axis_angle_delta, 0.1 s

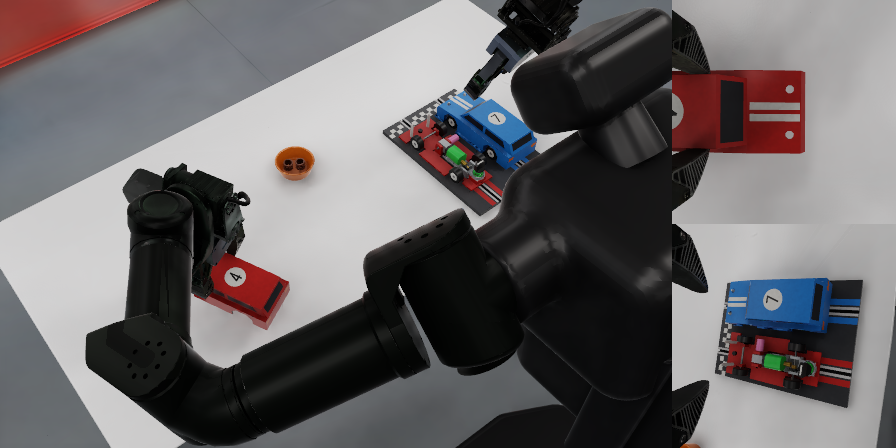R 446 -279 200, 36 -2 -93, -15 99 -8, 80. L 442 282 99, 13 -8 -99, 46 -88 13, 64. Camera -280 566 1170, 51 -36 -78, -59 -81 -1

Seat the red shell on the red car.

right position: -0.1 2.1 1.4; rotation: -0.08 -0.78 0.62 2.9; gripper: 8.0
left position: 0.2 -2.7 0.2; rotation: -0.62 -0.59 -0.52 1.3; gripper: 5.2
